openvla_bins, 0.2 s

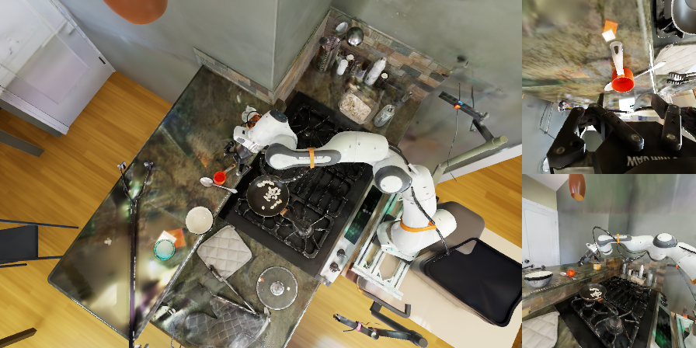R -139 -27 1320, -60 53 60, 53 82 -19, 78. Camera 1540, 0 -22 -97

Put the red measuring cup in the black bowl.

125 131 131 127 126 128 226
